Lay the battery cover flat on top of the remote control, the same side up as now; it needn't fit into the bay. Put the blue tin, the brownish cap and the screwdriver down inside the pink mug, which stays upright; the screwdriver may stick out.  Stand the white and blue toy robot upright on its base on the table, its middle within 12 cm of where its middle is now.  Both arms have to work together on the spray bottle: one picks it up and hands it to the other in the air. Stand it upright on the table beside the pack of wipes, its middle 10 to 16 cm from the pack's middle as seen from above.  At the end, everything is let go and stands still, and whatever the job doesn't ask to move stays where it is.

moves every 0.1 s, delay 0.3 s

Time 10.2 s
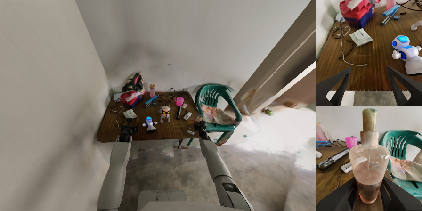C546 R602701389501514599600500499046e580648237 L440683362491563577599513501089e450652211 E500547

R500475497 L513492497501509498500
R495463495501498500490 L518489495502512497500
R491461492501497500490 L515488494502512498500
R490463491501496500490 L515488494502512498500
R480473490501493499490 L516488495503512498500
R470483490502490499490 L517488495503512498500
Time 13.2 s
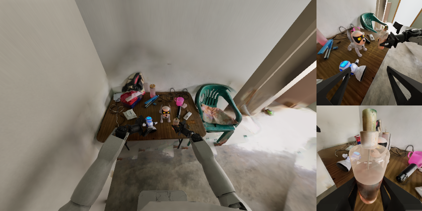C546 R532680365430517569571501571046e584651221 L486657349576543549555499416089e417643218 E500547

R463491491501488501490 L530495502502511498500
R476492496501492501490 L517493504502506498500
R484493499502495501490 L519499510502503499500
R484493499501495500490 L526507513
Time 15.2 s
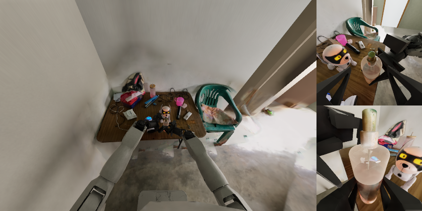C546 R513677360417516553553501585046e582650227 L517663359584539538541500409089e432645236 E500547

hold
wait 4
L500500500500501500460
L500501500500501500460
L500500500500500500460
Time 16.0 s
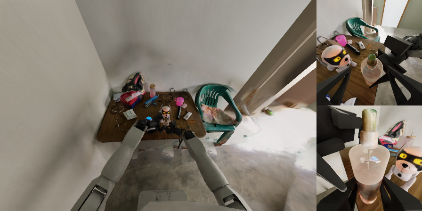C546 R513677360417516553553501585046e582650227 L518663359584538538541500409089e433645237 E500547

L499500500500500500478
L497501502500499500487
L498501502500499500487
L498501502500499500487
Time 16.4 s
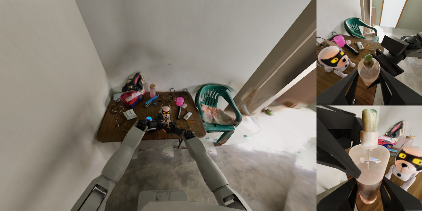C546 R513677360417516553554501584046e582650227 L519663358585538536539500408047e433645237 E500547

L498500502
L498500502
L499500502
hold
L499501501
L499500501
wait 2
R500500500500500500540
R500500500500500500540
R500501500500500499536 L501500498
R501504501500501499516 L507498492499504498490
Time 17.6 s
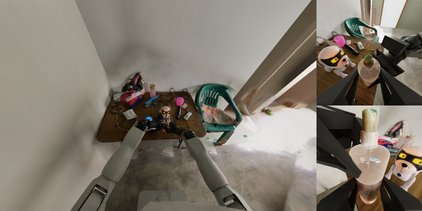C546 R513676360417516553554501584055e582650227 L518663359584538538541500409047e433645237 E500547

R501503500500501499505 L506497495
R501502500 L504498497
L502499499
hold
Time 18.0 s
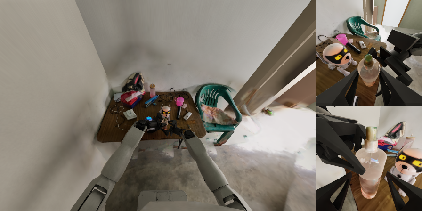C546 R513675360417515553554501584089e582650227 L517664359584539538541500409047e433645237 E500547

R509499495
R518498489
R526497483
R535501479498499498500
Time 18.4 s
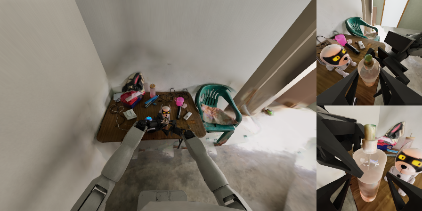C546 R513674360416515553554500584089e584650225 L518664359584539537541499409047e433645237 E500547

R531502480498499498500
R529504478497497494500 L490499502500497500490
R528503476496494491500 L480498503500495500490
R521502481497494492500 L480500502500496501490
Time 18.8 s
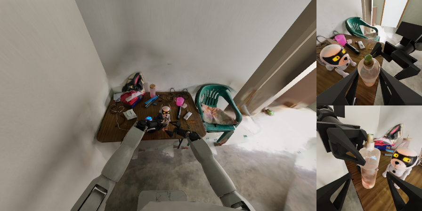C546 R524673354416517552553500585089e590650220 L518664359584539537540499409047e433645237 E500547

R518504487497495492500 L474503501499495501490
R513505489496495491500 L466502503499492501490
R511505488496494490500 L462500504500491501490
R510504488497493490500 L461503502499492501490
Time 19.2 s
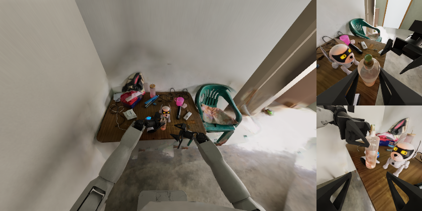C546 R533674347415527546547499588089e600647216 L512662361583538541545500411047e431645235 E500547

R513505488496494490500 L463503502499492501490
R514504489496494490500 L462502503499491501490
R512502490497494491500 L462502504499491501490
R511503490497494491500 L462502506499491501490
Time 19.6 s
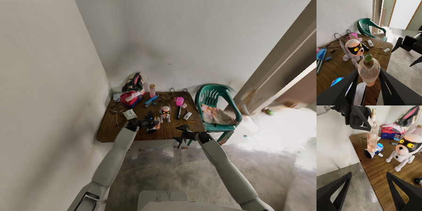C546 R536677341416541536539499592089e607645217 L497660363577537552556500417047e427645230 E500547

R512503490497494491500 L462502508499491501490
R510503492497495493500 L463503510499490501490
R508501495498497495500 L464505512500489500490
R506502495498497495500 L465506513499490500490
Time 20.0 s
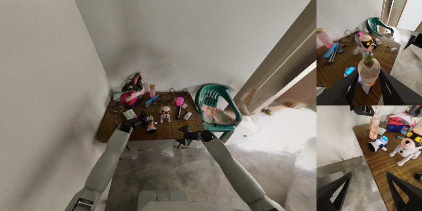C546 R540678337419552527531500595089e614642218 L482660366570538561566500425047e425645227 E500547

R502501496499498497500 L466508515499490500490
L469507518499489501490
L469506521500489501490
L471505523500489500490
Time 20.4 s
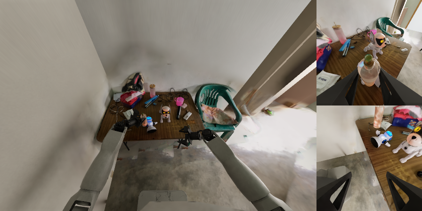C546 R542679335421558522527500596089e618640220 L466662373559538571577500436046e425645226 E500547

L471505526500489500490
L472506526500489500490
L473508525500489501490
L472509526500489501490
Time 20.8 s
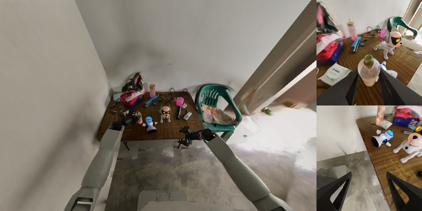C546 R542679335421558522527500596089e618640220 L455664381548539579585500448046e427645229 E500547

L477509522500491500490
L483513517501493500490
L486519513501494501490
L492527507499497501490
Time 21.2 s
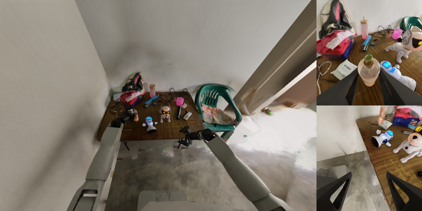C546 R542679335421558522527500596089e618639220 L445667390536539585592500460046e430645235 E500547

L496529504
L497517502
L499514501
L500513501
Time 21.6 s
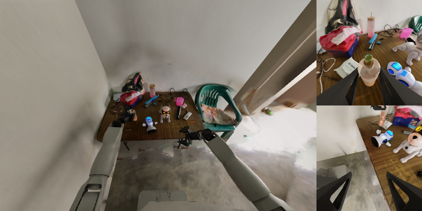C546 R542679335421558522527500596089e618639220 L441676394532539587594500466046e433645238 E500547

L500516501
L500513500
L500509500
L500507500
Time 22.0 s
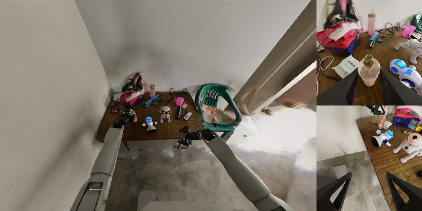C546 R542679335421558522527500596089e618639220 L440681394532539587594500466046e433645239 E500547

L500508501
L500508500
L500508500
L500508500
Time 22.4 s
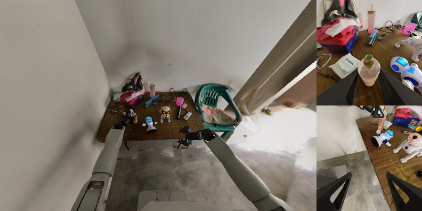C546 R542679335421558522527500596089e618639220 L440685394532539587594500466046e434645240 E500547

L500505501
L500503500
L500503499
L500503499
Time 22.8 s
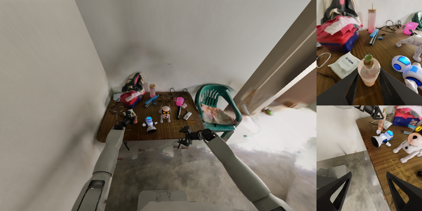C546 R542679335421558522527500596089e618639220 L440687394532538587594500466046e435645241 E500547

L500503499
L500503499
L500503499
L500503499
L499502499
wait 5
R504502500501496498500 L500501499500499500540
R507504500501492497500 L500501499500499500540
R514506501503487495500 L497496490500500500535
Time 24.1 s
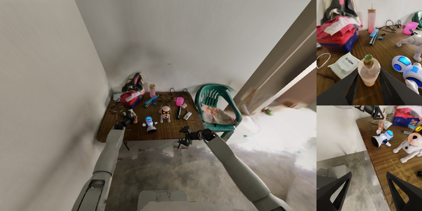C546 R542679335421558522527500596089e619639221 L440687394532538587594501465046e435645241 E500547

R519509503504485493500 L493491481500500500514
R519509503503485493500 L491488471
R517506504503487494500 L487488465499498500500
R514505504503489495500 L489489466
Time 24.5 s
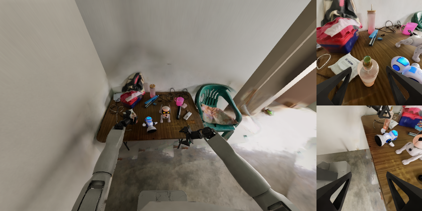C546 R547681334423563509508496600089e622636226 L441683391532537587594501465088e433646235 E500547

R513506502503489495500 L508488474498496500500
R513507501502488495500 L522488480496494500500
R513506502502488496500 L533485484497494499500
R514506503503489495500 L538484486497494499500
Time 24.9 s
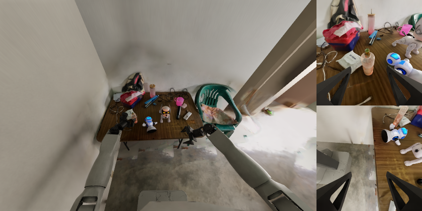C546 R551683335426568501494492599089e625633232 L436679380528539587595501469088e433648226 E500547

R514506503503488495500 L534486486497492500500
R513507501502488495500 L533487486497493500500
R513506502502489495500 L535488486496493499500
R514506502502488495500 L535487486496493499500
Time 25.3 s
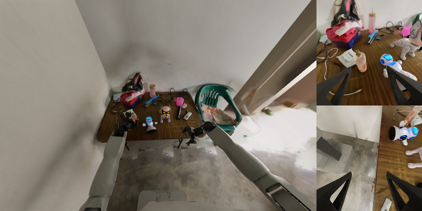C546 R556686334432573491476490597089e627631238 L449672376519543588598501479088e441650219 E500547

R514506502502488495500 L534485487497493499500
R514506503503488495500 L535485487497493500500
R514506502503487495500 L533486487496492500500
R513506501502489496500 L532487488497493499500
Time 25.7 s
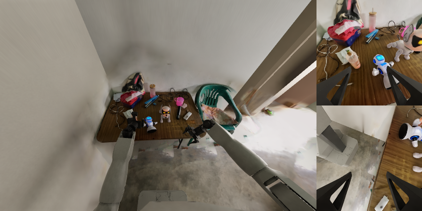C546 R561689335440578482460490591089e627628243 L462666371510547587599501488088e453652215 E500547

R515507502503487495500e506489515 L528488490497495499500
R518509502503484493500e507486518 L524491490497495499500e518499497
R522508504504482492500 L513494494498496499500e503500498
R523506507504483493500 L504498498
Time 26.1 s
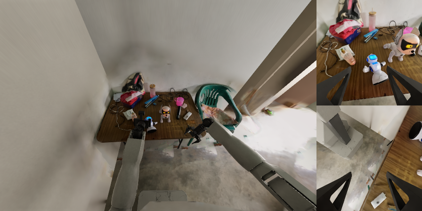C546 R566692334448582475444490582089e628626248 L474661366502552586600501497088e465652213 E500547

R520507505504483493500 L496501500
R517509501503484493500e506487515 L494502500
R510506501502489496500e508486513 L498501499e488501500
R512503503502492496500 L498501499e485501501
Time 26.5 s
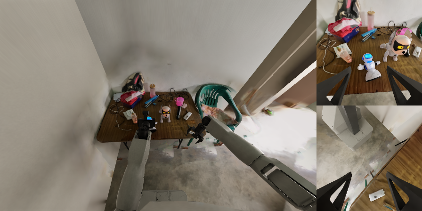C546 R574695336465588469424493565089e630622253 L478659365500553585600500500088e467652212 E500547

R514499507503493497500 L497501500
R511502503502492497500
R507506499501493497500e506489510 L502499501
R505505499500495498500e507487510 L502499500
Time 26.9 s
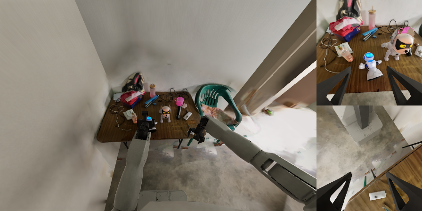C546 R578697336475591467416496554089e631618257 L476660364499553585600501501088e465652212 E500547

R508502501501495497500 Le487501501
R511497507502495497500 Le485501501
R508500504501494498500 L498500500
R503502500500496499500e503493506 L495500501
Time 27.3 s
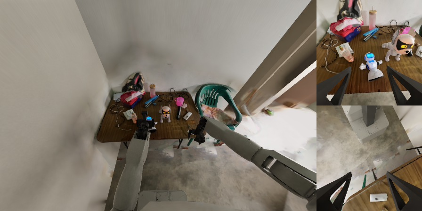C546 R580700334481592466411499547089e633616259 L477660364499554584600499501088e463652213 E500547

R502503498e504493504
L503500500
R502497504
R501498502
